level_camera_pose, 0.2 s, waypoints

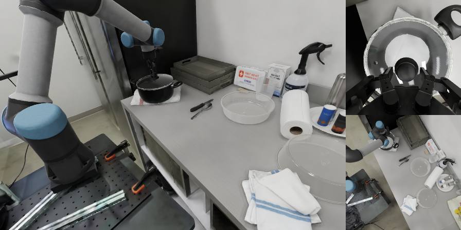R -170 382 1050, 2 100 3, 36 2 -93, 60. Camera 545, -7 56 83, 99 12 0
R457596513502600503536502407060

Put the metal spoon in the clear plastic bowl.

R457591512502600503536502407060
